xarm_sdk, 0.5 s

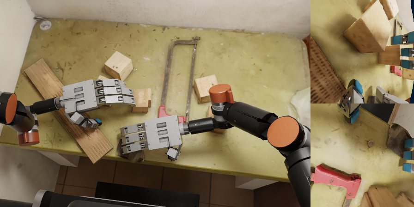R 320 -32 23, 16 -10 -98, -31 -95 5, 134, tips -101 -35 149, -160 -195 131, -130 -212 129, -100 -228 128. L 421 178 55, 13 -24 -96, 73 -63 25, 116, tips -102 47 144, -149 192 135, -118 207 134, -70 191 140. Camera 62 -55 1167, 35 4 -93, 12 -99 0
right.set_servo_cartesian([320.1, -32.3, 23.1, 177.3, -10.7, -17.7])
right.set_gripper_position(803)
right.move_thumb(-101.0, -35.0, 149.3)
right.move_index(-159.7, -195.1, 130.7)
right.move_middle(-129.5, -211.7, 129.4)
right.move_ring(-99.7, -228.4, 127.9)
left.set_servo_cartesian([420.9, 177.8, 54.5, 165.4, 5.3, 47.7])
left.set_gripper_position(681)
left.move_thumb(-102.3, 47.5, 144.1)
left.move_index(-148.8, 192.4, 134.5)
left.move_middle(-118.0, 207.2, 134.2)
left.move_ring(-70.3, 191.4, 139.5)

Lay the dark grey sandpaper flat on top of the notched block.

right.set_servo_cartesian([320.0, -31.6, 20.3, 177.3, -11.0, -17.8])
right.set_gripper_position(762)
right.move_thumb(-100.9, -36.5, 148.9)
right.move_index(-158.3, -193.2, 131.9)
right.move_middle(-125.9, -206.7, 132.2)
right.move_ring(-95.9, -222.7, 130.9)
left.set_servo_cartesian([420.9, 177.8, 54.4, 165.3, 5.2, 47.7])
left.set_gripper_position(668)
left.move_thumb(-102.3, 47.7, 144.0)
left.move_index(-149.0, 192.8, 134.3)
left.move_middle(-118.3, 207.7, 134.0)
left.move_ring(-70.2, 191.3, 139.5)
